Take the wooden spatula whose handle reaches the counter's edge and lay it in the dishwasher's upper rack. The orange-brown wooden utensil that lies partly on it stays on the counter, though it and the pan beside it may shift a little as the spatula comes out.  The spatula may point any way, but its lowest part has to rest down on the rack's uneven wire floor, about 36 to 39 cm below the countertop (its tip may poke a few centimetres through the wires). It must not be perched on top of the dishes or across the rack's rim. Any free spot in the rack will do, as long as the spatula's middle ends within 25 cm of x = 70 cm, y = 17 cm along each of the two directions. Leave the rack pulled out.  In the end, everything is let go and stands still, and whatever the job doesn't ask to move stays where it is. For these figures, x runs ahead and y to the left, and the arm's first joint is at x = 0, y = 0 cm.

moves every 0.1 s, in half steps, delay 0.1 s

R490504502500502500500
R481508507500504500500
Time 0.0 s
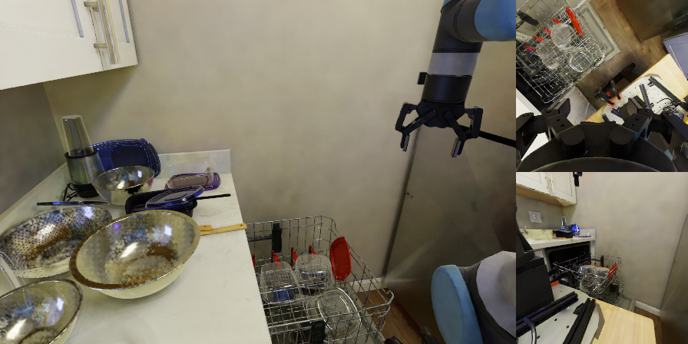C524 R592548392499600499590500457085

R453518514500510500500
R426528522500516500500
R389542534500524500500
R358554542500530500500
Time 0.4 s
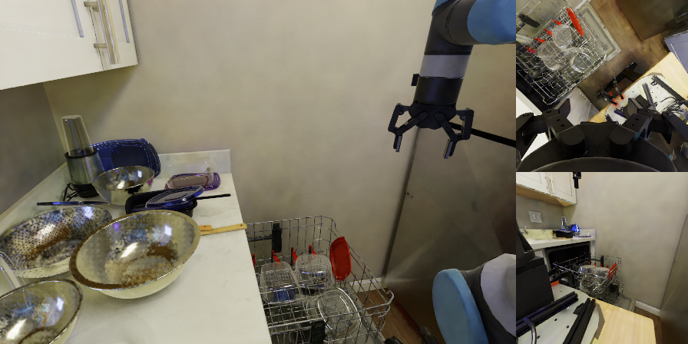C524 R588550394499600499589500454085

R333564548500534500500
R316570552500538500500
R306574554500540500500
R300576554500540500500
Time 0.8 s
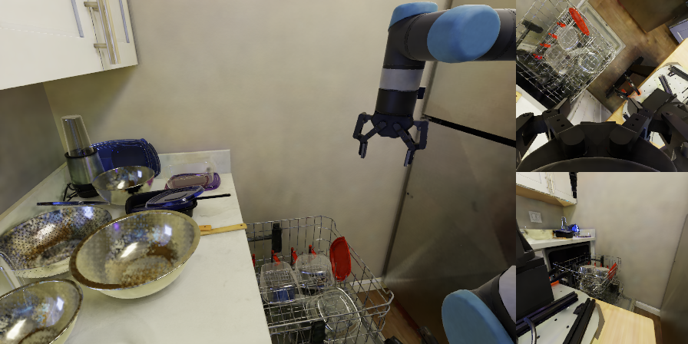C524 R569557399499600500582500442085

R299578556499540499500
R296578556499540499500
R296578556499542499500
R298578557500542500500
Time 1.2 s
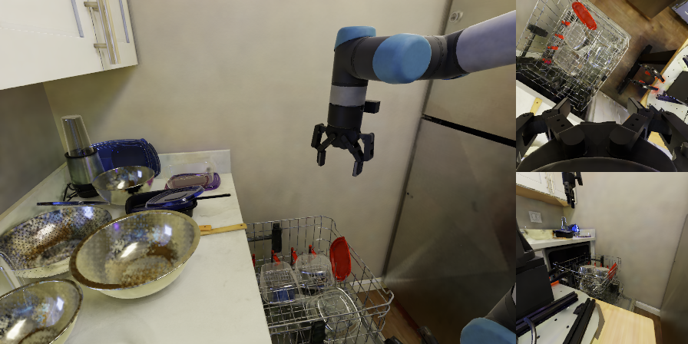C524 R546565407499600500571500430085

R299578556500542500500
R299580556500542500500
R299580556500542500500
R299580556499540499500
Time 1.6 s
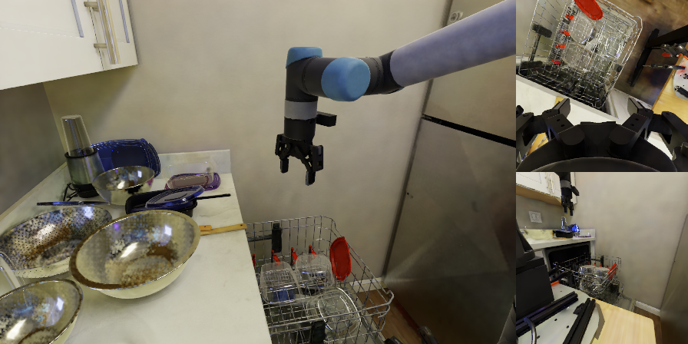C524 R522574414499600500558500418085

R300580554499540499500
R303578554499540499500
R317574551499538499500
R331570547501536499500
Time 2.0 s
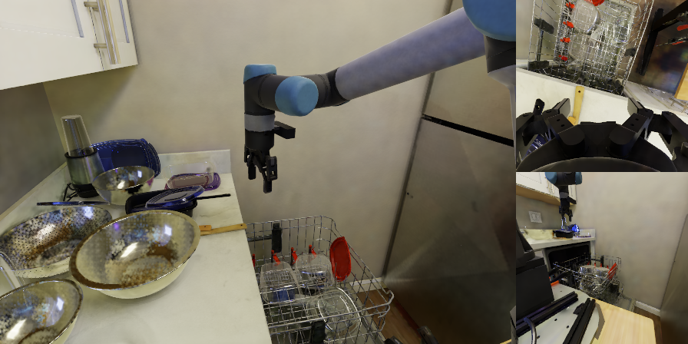C524 R498583421499600500543500410085

R358560539501530499500
R380552532500526497500
R409542523499518499500
R434532516499514499500
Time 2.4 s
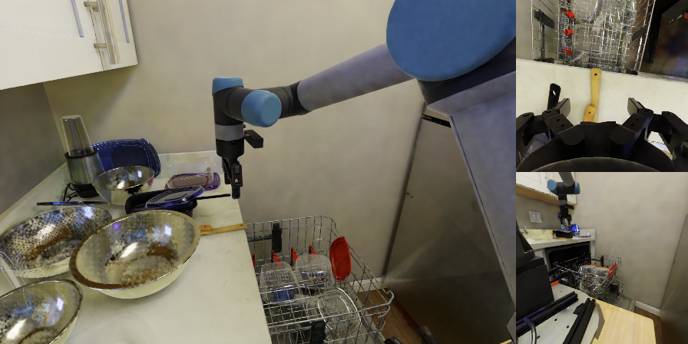C524 R481589426499600500532501405085

R458524508499508499500
R476516503
R487512499
R494510497
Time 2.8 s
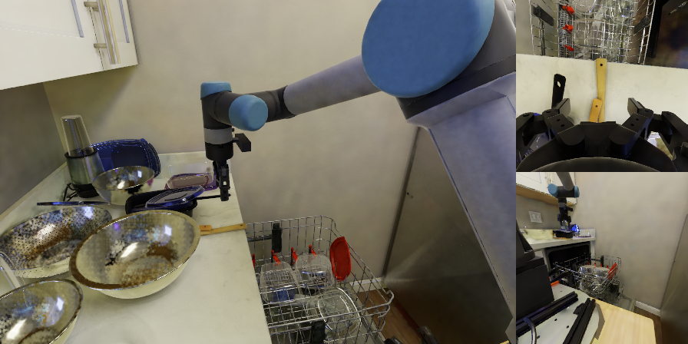C524 R474592428500600500527500404085

R497508497
R500506497
R501504499
hold
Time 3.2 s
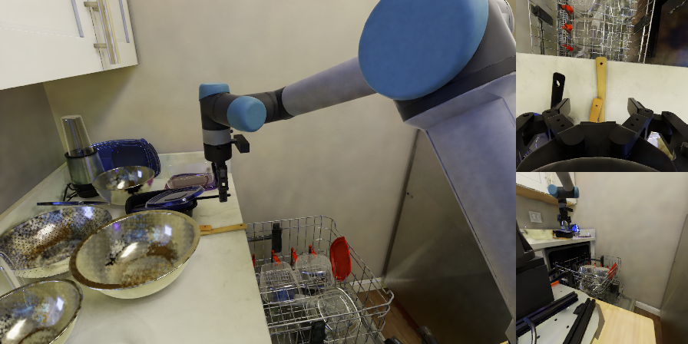C524 R473593428500600500526500403085

hold
hold
hold
R504508501500500500460
R507516501500500500460
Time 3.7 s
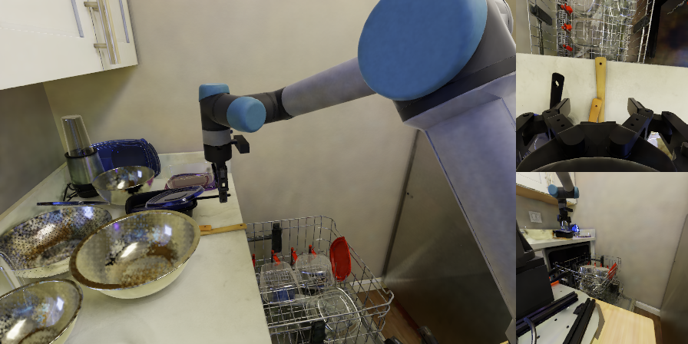C524 R473593428500600500526500403085

R517542502500500500460
R526566504
R534596504500498500469
R540618506500498500484
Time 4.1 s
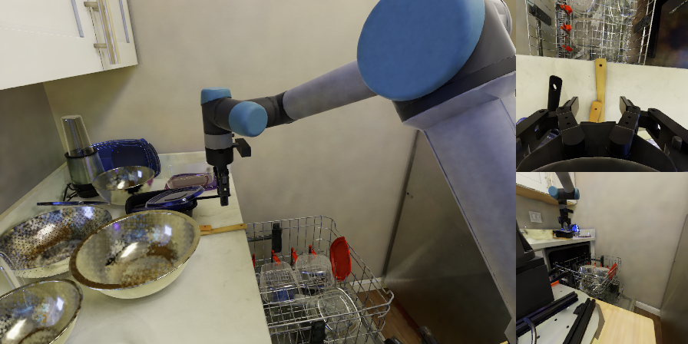C524 R474597428500600500526500403054

R534624504
R527622503
R517604502
R510588501
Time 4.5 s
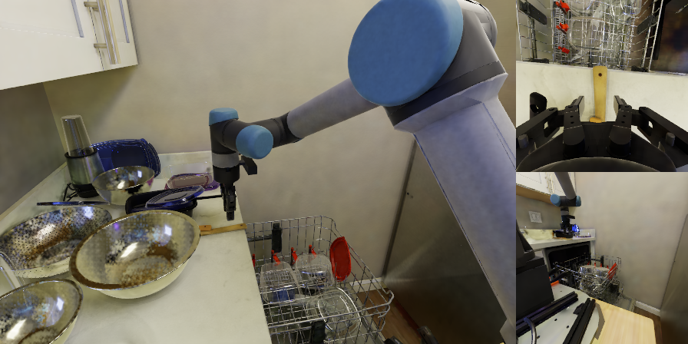C524 R478610429500600500527500404045

R507566501
R506548500
R506532500
R504520498
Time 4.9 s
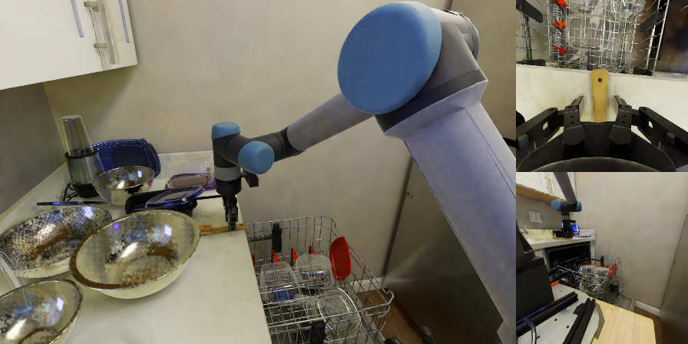C524 R479618429500600500527500404045

R503512500
R503508500
R503506500
hold
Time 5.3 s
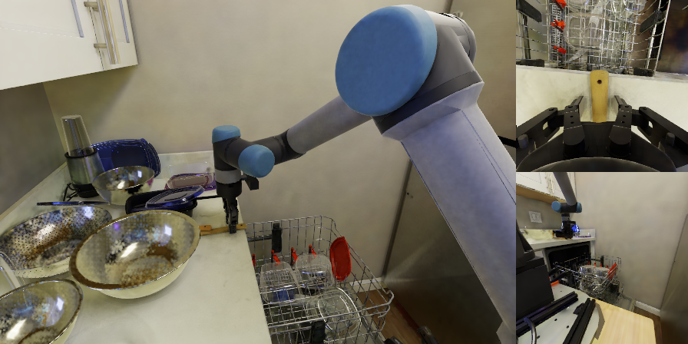C524 R479620429500600500527500404045

hold
hold
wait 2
R500498500500500500492
R500500500500500500492
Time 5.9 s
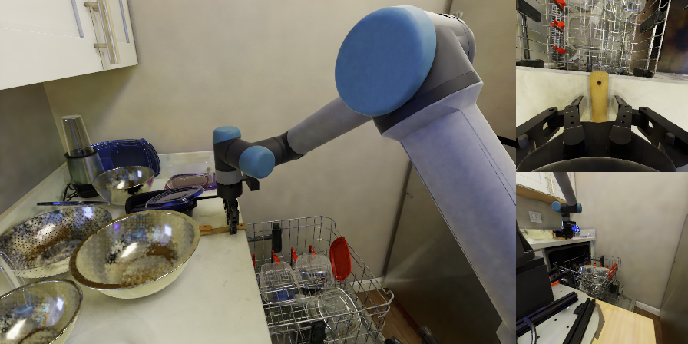C524 R479621429500600500527500404045

R500500500500500500460
R500500500500500500460
R500500500500500500460
R499496501500500500463
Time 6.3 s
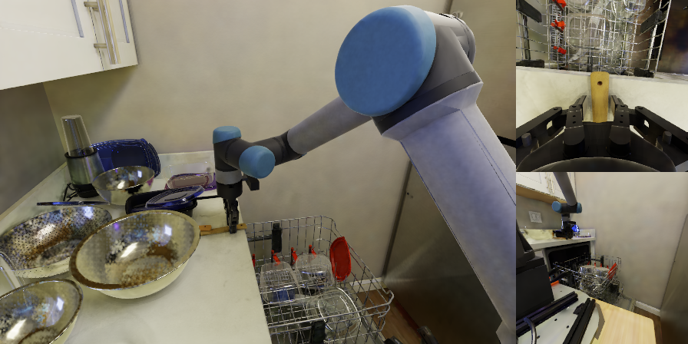C524 R479621429500600500527500404032

R500498500500500500473
R499498499500500500475
R499498499500500500475
R499498499500500500475
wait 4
R511496497
R522494493
R543492488
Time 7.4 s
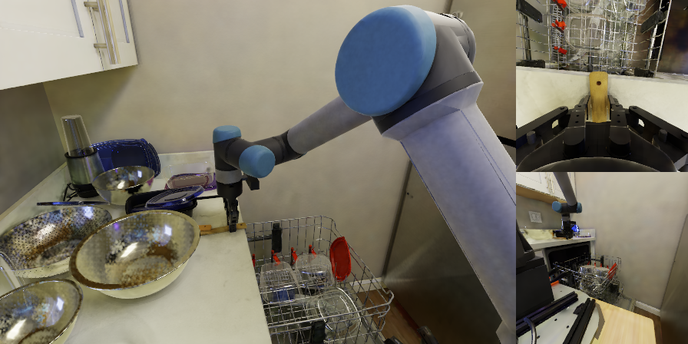C524 R479621429500600500527500404025

R560492484
R580486486
R593482489
R624472496
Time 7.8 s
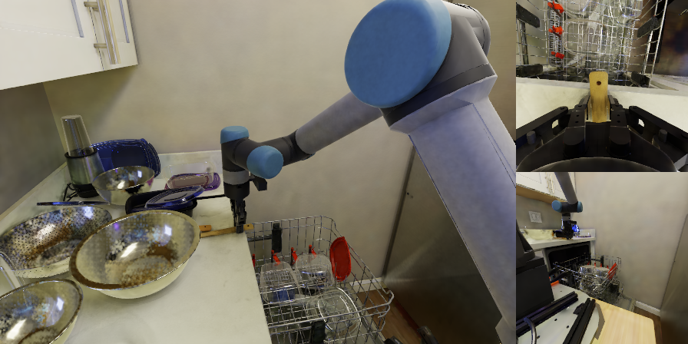C524 R486620428500600500527500404025

R652462502
R680456512
R701452519
R710454536501504501490
